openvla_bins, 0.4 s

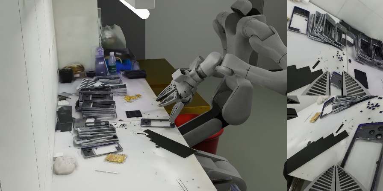R 141 123 1878, -46 79 -40, -40 21 89, 0. L 78 31 1776, -74 54 41, -23 -77 60, 25. Camera 809, 0 -94 -35

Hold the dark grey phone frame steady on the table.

129 132 129 128 128 128 0 125 136 144 103 157 128 56
